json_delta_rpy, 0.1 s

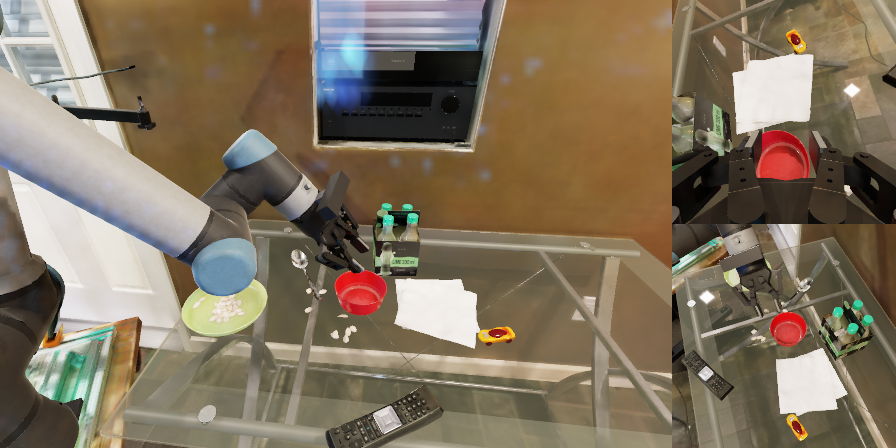R 581 58 175, 62 -19 -76, -59 -76 -28, 42. Camera 342 -405 549, 33 80 -50, 92 -39 -1

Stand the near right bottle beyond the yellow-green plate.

{"arm": {"position": {"x": 0.2, "y": -0.1, "z": -0.4}, "rotation": {"roll": 0.2, "pitch": 0.1, "yaw": 0.1}}}
